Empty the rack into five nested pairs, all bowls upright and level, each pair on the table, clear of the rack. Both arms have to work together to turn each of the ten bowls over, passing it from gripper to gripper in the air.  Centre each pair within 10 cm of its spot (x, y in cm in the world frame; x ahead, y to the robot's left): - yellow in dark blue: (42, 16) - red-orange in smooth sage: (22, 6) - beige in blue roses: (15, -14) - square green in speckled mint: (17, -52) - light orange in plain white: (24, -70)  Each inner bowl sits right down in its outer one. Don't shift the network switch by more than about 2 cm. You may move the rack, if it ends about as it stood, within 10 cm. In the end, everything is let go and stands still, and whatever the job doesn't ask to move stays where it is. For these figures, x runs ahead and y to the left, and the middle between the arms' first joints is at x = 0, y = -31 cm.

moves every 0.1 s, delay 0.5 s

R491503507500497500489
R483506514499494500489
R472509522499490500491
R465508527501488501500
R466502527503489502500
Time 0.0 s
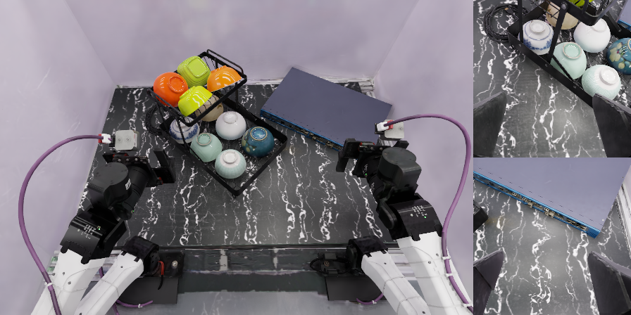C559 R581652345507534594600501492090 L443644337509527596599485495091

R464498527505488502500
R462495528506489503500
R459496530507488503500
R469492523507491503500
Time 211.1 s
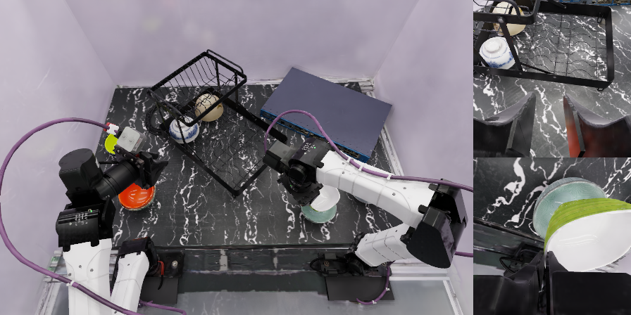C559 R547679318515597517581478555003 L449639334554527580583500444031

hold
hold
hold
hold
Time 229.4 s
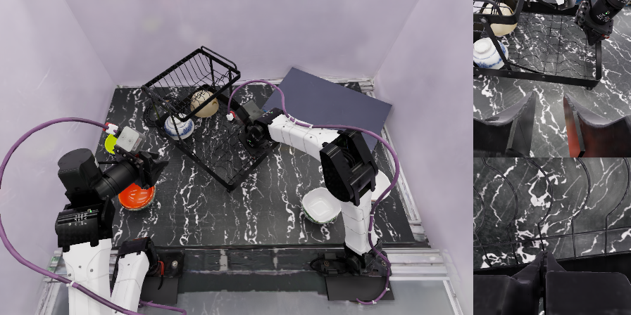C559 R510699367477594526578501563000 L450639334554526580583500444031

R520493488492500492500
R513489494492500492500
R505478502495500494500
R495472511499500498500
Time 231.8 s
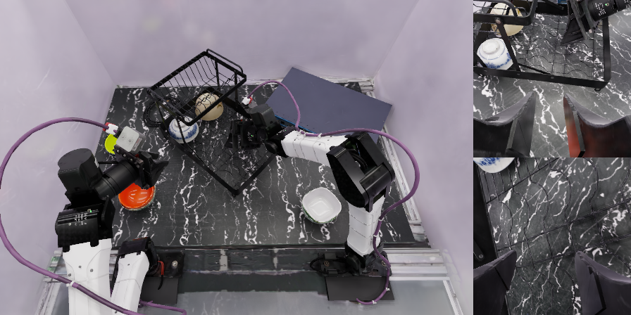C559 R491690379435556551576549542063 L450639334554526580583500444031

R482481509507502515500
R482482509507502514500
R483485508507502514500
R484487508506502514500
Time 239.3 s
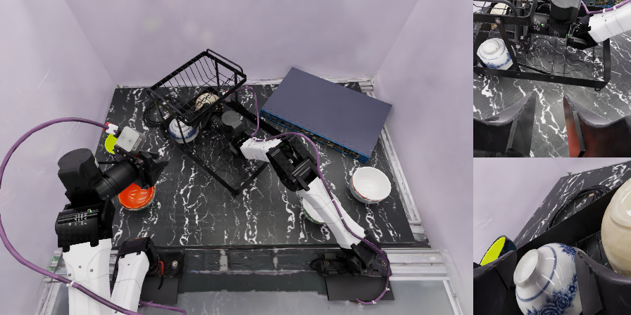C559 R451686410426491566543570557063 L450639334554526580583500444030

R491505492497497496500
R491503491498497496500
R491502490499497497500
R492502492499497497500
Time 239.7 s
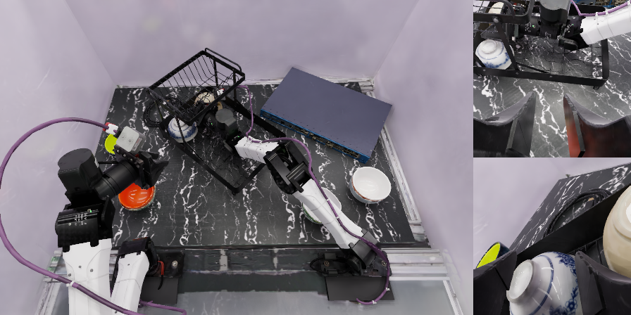C559 R446687413426492567544570556063 L450639334554526580583500444030

R491501490499496497500
R490500489499496497500
R490500489499496497500
R490500489499496497500
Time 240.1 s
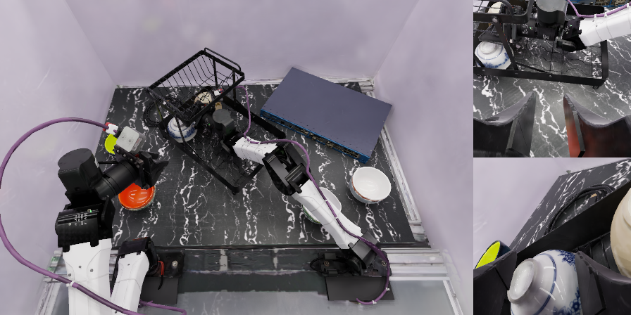C559 R444688412426494567544571556063 L450639334554526580583500444030

R490500489499496497500
R490500489499496497500
R490500489499496497500
R491500490499496497500
R493500492499497497500
R493499492499497498500
R494500492499497498500
R494499492499497499500
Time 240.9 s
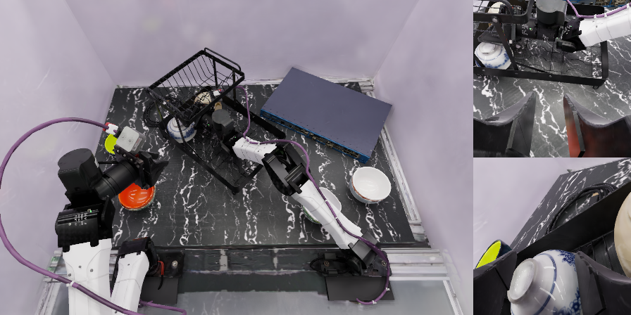C559 R444688411426494567544571556063 L450639334554526580583500444030

R494499492499497499500
R495499493499497499500
R495499493
R497499495
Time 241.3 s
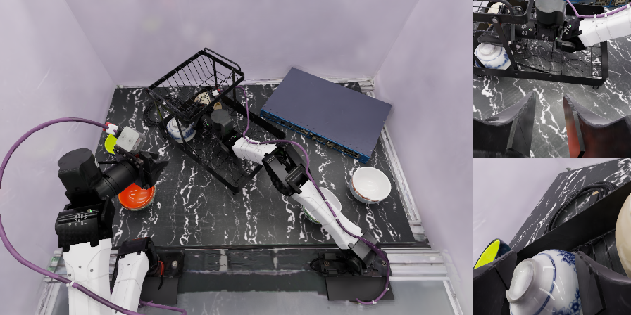C559 R443688411425495566545570556063 L450639334554526580583500444030

R499499495
R502499494499497500500
R506499493498497500500
R510499491497497500500
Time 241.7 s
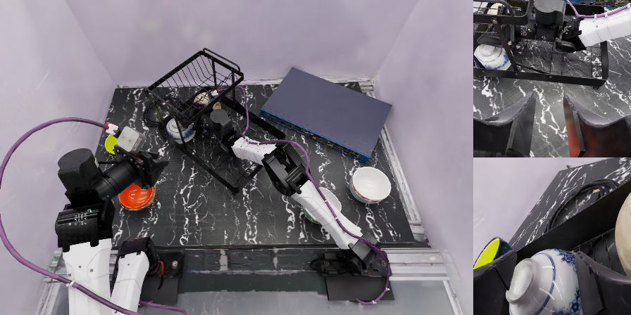C559 R443688411425496566545570556063 L450639334554526580583500444030

R513498492496497500500
R515498493496497501500
R517497496497498502500
R519497498497498502500
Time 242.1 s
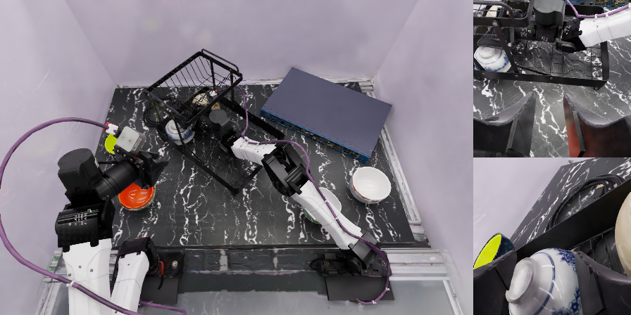C559 R442689409423498564545570556063 L450639334554526580583500444030

R521496500497499502500
R522496501497499502500
R523496502497500502500
R524496504497500503500
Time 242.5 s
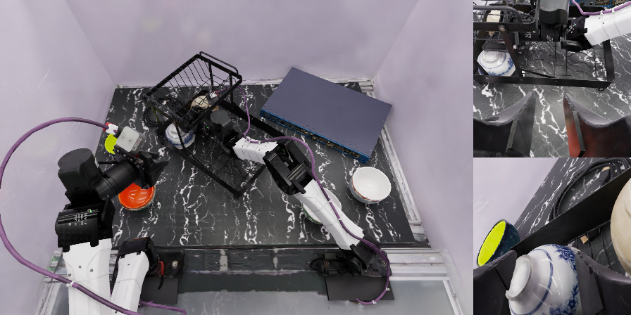C559 R443689404420503560544571555063 L450639334554526580583500444030

R525496505496500503500
R525495505496501502500
R525495504497501502500
R524495503497501502500
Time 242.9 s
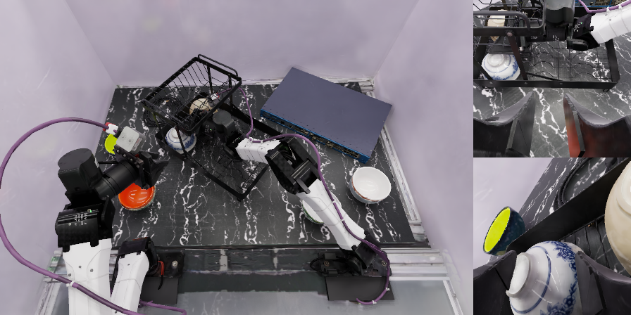C559 R445690399418507556543572554063 L450639334554526580583500444030

R523496503497500502500
R522496502496500502500
R521496501496500502500
R521497500496500502500
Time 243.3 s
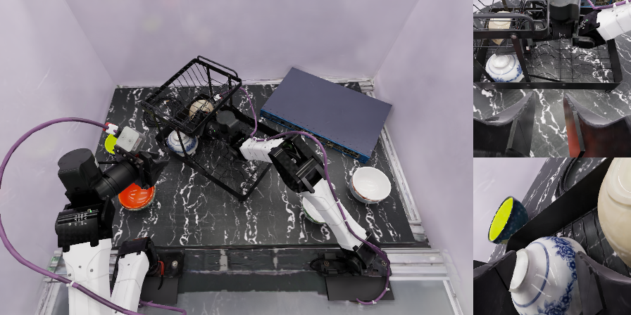C559 R448690395416511553542574552063 L450639334554526580583500444030

R522498508497501502500
R523500516498501503500
R525500521499502503500
R527501524499503503500
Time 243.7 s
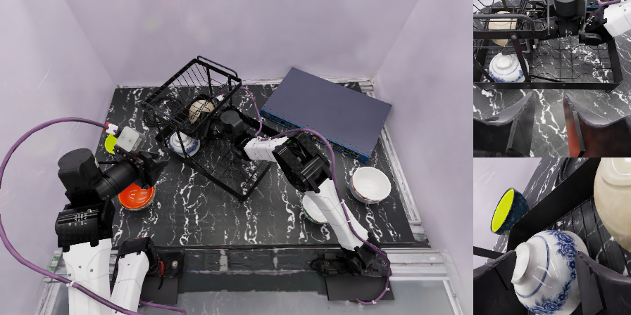C559 R452690393415514550542575550063 L450639334554526580583500444030

R528501526500505502500
R526501525500506502500
R527501524500508502500
R529501524501509502500
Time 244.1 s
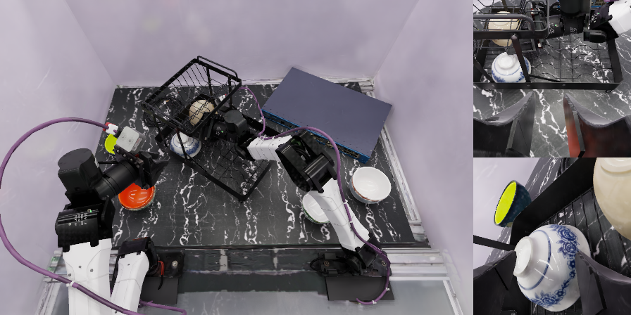C559 R454690391413515547540577550063 L450639334554526580583500444030

R531500523501509502500
R531494524503509503500
R528488525504510504500
R525485528505510504500
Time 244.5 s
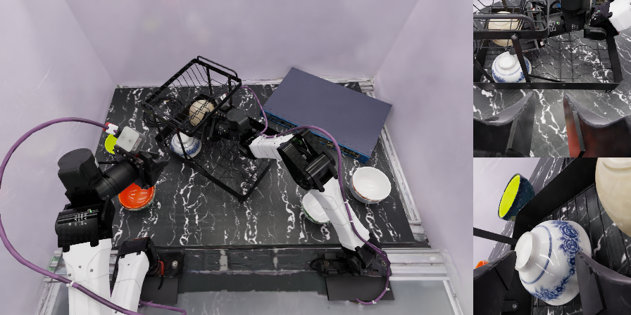C559 R455690390411516542538578551063 L450639334554526580583500444030

R523484530506511504500
R522484532506511505500
R522484532506511505500
R522484532506511505500
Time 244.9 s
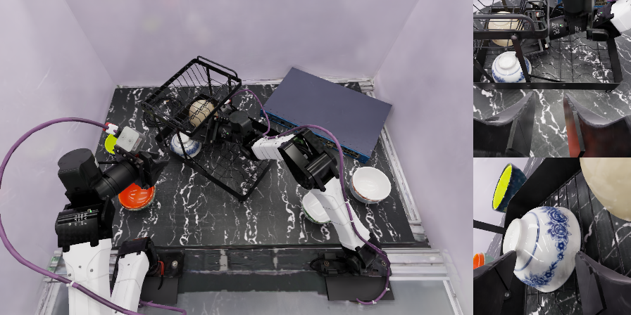C559 R458694388411519540539579548063 L450639334554526580583500444030

R521485529506510504500
R515486522505508504500
R508490514504506502500
R503495507503504501500
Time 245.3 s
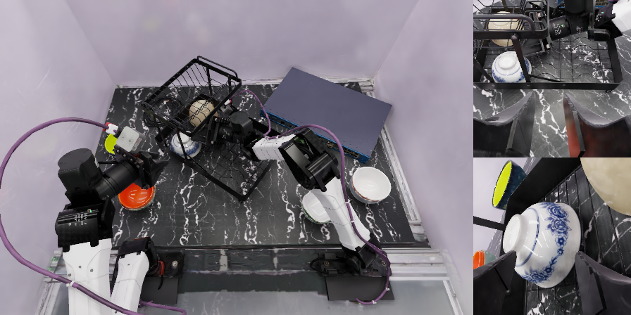C559 R458694387411520540539579548063 L450639334554526580583500444030

R500498503502502501500
hold
R498498500
hold
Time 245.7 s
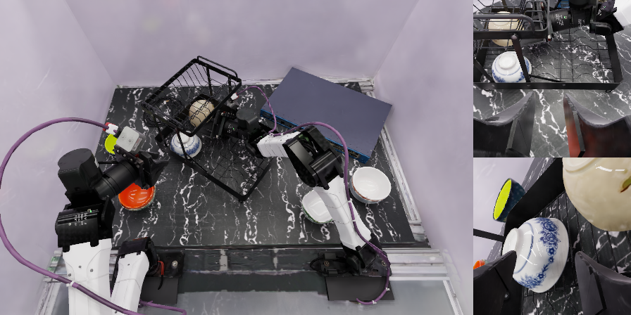C559 R463691394413516546539579548063 L450639334554526580583500444030

R499501499
R499501499
R499501499
R499501498
